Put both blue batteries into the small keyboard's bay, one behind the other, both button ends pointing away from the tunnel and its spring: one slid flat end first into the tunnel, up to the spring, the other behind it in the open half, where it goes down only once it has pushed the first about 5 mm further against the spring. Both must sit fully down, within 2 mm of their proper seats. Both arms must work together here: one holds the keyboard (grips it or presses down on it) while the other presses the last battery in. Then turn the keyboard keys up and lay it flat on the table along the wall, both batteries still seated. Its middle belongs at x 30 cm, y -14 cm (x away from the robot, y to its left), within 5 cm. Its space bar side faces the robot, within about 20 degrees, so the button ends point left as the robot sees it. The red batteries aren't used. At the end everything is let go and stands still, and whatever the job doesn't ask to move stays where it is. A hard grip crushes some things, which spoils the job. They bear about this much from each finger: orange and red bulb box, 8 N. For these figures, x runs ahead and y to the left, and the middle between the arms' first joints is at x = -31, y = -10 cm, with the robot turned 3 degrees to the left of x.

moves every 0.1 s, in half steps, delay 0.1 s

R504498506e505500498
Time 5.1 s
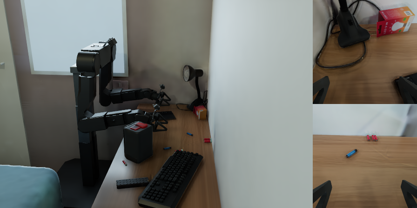C520 R517682651594534491491498400099e396680651 L527685763592538490489502401099e408680788

R517494523502492501500e519498490
R534488546506482500500e539496476
R552478563506476500500e561492460
R561476577504470501500e580486448
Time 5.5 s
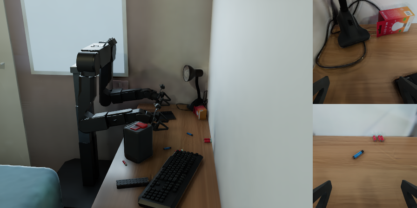C520 R520681656594535498497502400099e400679648 L527685763592538490489502401099e408680788

R561480590504466506500e589478441
R556490592502462511500e598468433
R549496588498460516500e606456430
R539510574492462523500e607442426
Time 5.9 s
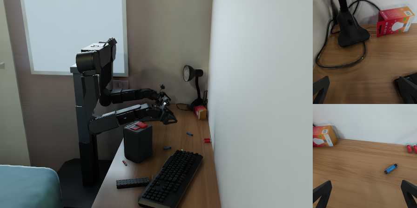C520 R531677675589540523522509403099e417674637 L527685763592538490489502401099e408680788

R528522557487464525500e606430423
R518538532480468531500e602416424
R510550497476474536500e595406426
R505554463473482539500e585396429
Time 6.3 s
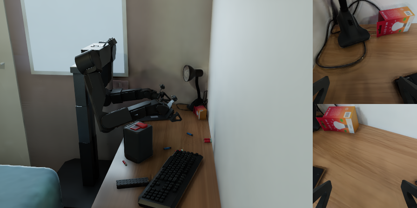C520 R535681686570558541543511410099e437660622 L527685763592538490489502401099e408680788

R500556423468490542500e573388433
R496552394465498543500e561386437
R493544366466506541500e546386442
R487532348469512540500e533388448
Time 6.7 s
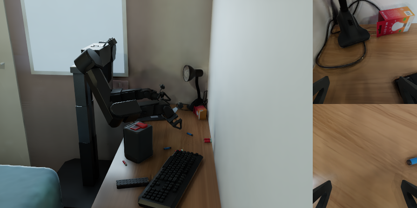C520 R532692673545583533546510412099e451639609 L527685763592538490489502401099e408680788

R481520334469520538500e521392452
R479506333473524535500e510400459
R475496340476524532500e504412465
R474488355480524525500e498422471
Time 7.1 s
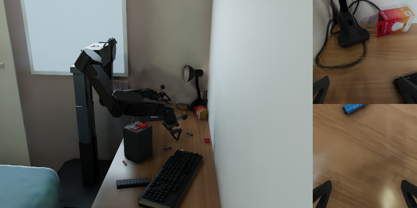C520 R526695643521597513532506405099e454619600 L527685763592538490489502401099e408680788

R472486371484524520500e492434476
R475484393488522517500e492448480
R482486421491518514500e494464487
R492488452494510506500e498478493
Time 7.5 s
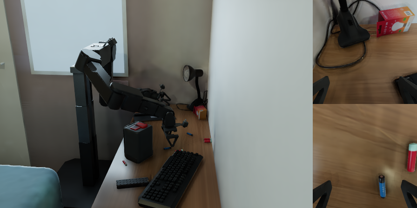C520 R520693621507600503516502401099e453607595 L527685763592538490489502401099e408680788

R500492477e501488498
R502496490
R504496495
R505494493
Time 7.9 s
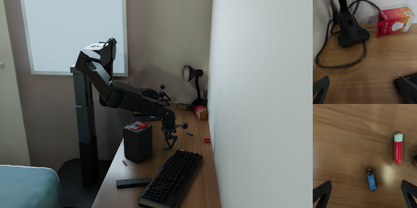C520 R519693618505600501514500401099e453605594 L527685763592538490489502401099e408680788

R505494493
R505494493
R504496495
hold
hold
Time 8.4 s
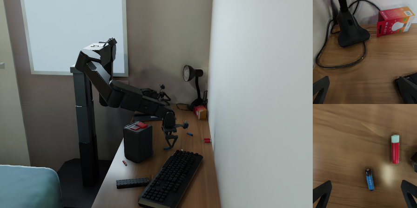C520 R520692617506600500513500401099e453605595 L527685763592538490489502401099e408680788

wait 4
R499506502502500501460
R501512503502500501460
R500520500500500500460
R497526501499500502467
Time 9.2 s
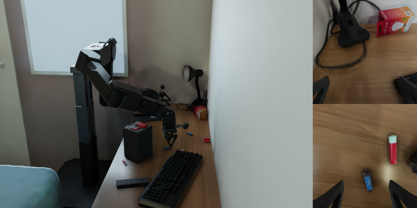C520 R520692616506600501512500401056e453605595 L527685763592538490489502401099e408680788

R493528502499500502482
R491534507501498503495
R490532511
R492526510
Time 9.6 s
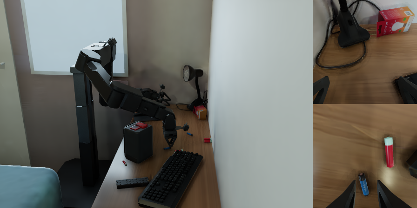C520 R520695614507600500511500401030e453606595 L527685763592538490489502401099e408680788

R494522511
R494522511
R492524510
R491524512
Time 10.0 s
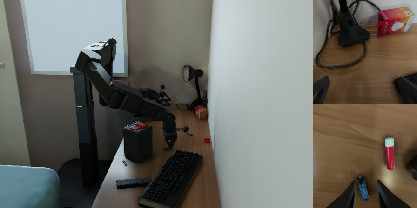C520 R520696614507600501511500401030e454606595 L527685763592538490489502401099e408680788

R492522510
R492520510
R494516511
R491516512
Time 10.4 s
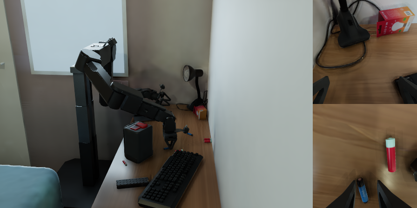C520 R520698614507600501511500401030e454607596 L527685763592538490489502401099e408680788

R493516512
R491516512
R495510509
R499504504
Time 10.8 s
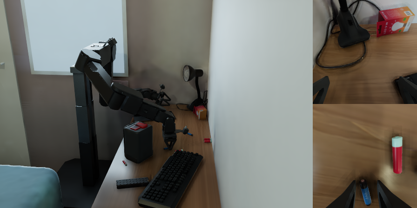C520 R519699615506600501512500401030e454608596 L527685763592538490489502401099e408680788

hold
hold
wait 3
R500500500500500500469 L486494491499502496460
R500500500500500500470 L475490480498502493460
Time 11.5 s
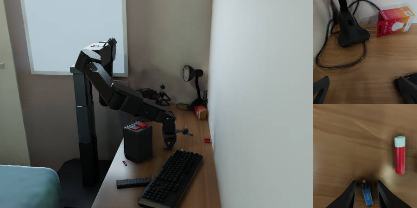C520 R519700615506600501512500401023e454608596 L527685763592538490489502401092e408680788

R499500502500500500484 L456488469499504491460
L446486455500506489460
R499486525499500497492 L440484449501508492460
R497472550499500496492 L439482450503508492468
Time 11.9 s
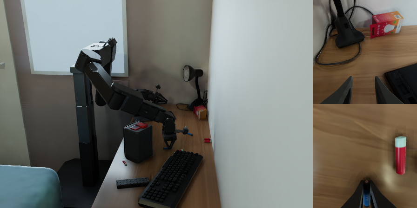C520 R519700616506600500511500401009e454608596 L519683759594532488486504401022e401679787

R497460592505494493492 L439478452505510491487
R499456608503494491492 L437482452507510492500
R503458627504492489492 L436486454510510495500
R508458643505490485492 L436490454511512500500
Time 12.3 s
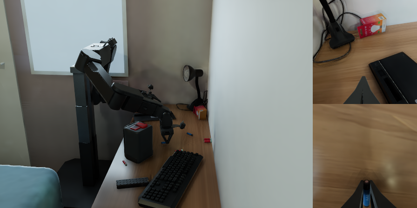C520 R517697630508600499509499400009e456609597 L508680751595528484480512403000e391677787

R507462645505490485492 L435490457515514501500
R502468641505490487492 L433492461521514501500
R501474639505492487492 L433496463522514504500
R499476640505492487492 L433498463523516506500
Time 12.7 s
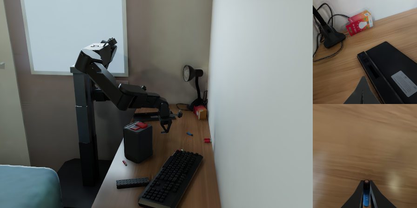C520 R517692656516599500511499401009e464613605 L496680744593531481472525407000e382674787

R495482638504492489492 L435500468527518508500
R491488637506494489492 L437502473529518508500
R492490633504494489492 L442506479528518510500
R491494633503494491492 L442508477528520512500e490486533
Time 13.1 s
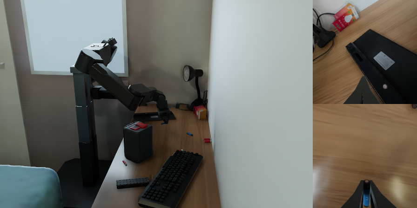C520 R517689682524597502512499401009e474619620 L483682738588542479460541418000e376671790

R494492634504494489492 L447510483530520511500
R494496630503494491492 L447512483528520512500
R494500623501498492492 L454514486524516511500
R500500619500500489492 L460514488522514510500
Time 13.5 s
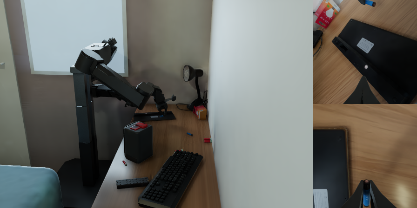C520 R515688709531595506515501401009e482625640 L474685734580555478446552433000e375669794

R498502618502498490492 L471512492514510507500
R498506612501498492492 L481506495509508503500
R501510585498500493492 L487504500508506503500
R503510567498502493492 L491500501
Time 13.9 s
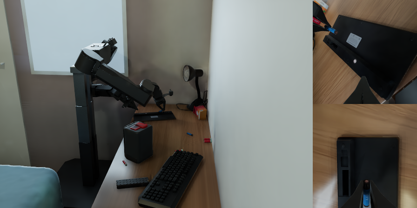C520 R514688734536593508518502402009e485629662 L469688733576561480440555442000e375669795

R504510536 L496496501
R505510517 L496498501
R508506501 L496498501
R508502495 L496498501
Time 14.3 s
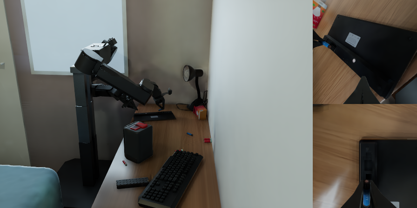C520 R514690742538592508517501401009e485630671 L469688733576562480440555442000e375669795

R504500495
R504500495
R503500497
R503500497
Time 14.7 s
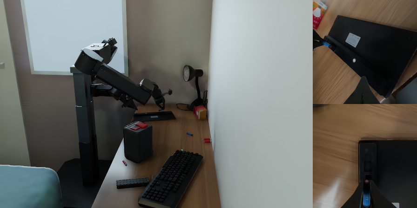C520 R514690742538592507517501401009e485630671 L468688733576562479439555443000e375669796

R503500497
R503500497
R503500497
R503500497
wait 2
R501508496 L500510500
R502516494 L501520498
R498524495 L501532498
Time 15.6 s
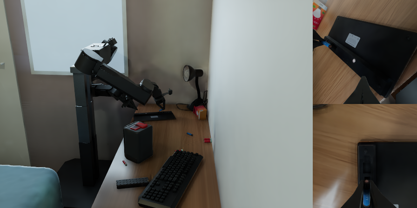C520 R515690742539592507517500401009e485631671 L469687733576561479440556443000e375669796

R495526496 L497542497
R496520494 L496540499
R492520493 L496534499
R488518491 L498528499
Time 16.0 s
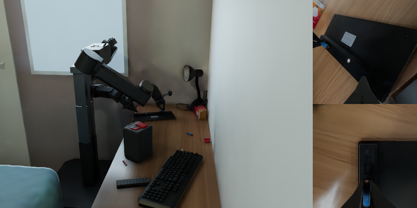C520 R514692742540591508517501401009e484633671 L469692732577561479440556443000e375669796

R486518493 L498522499
R486518493 L498516499
R486518493 L500514500
R486518493 L498514499
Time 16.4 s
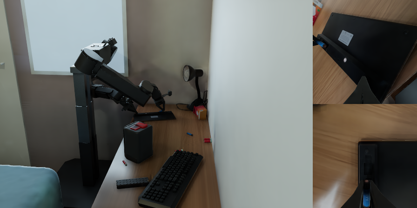C520 R515692742541591508517500401009e484633671 L469694732577561479440556443000e375668796

R486518493 L497514501
R488516493 L497514501
R488516493 L497514501
R488516493 L497512501
R488516493 L498512499
R488516493 L498510499
R488516493 L498510499
R488516493 L498510499
R488516493 L499510502
R488516493 L499510502
R488516493 L498510499
R488516493 L498510499
R488516493 L497510501
R488516493 L497510501
R488516493499502504514 L498510499
R488516493499502504507 L498510499
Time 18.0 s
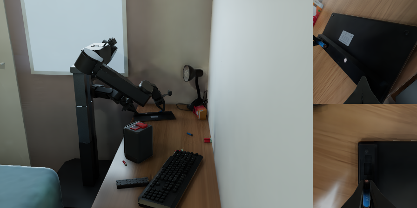C520 R514693742541591507517500401010e484633671 L469694732577560478440556443000e375668796

R489514496 L497510501
R501498496 L499510502
R503498497 L497510501
R503498497 L498510499
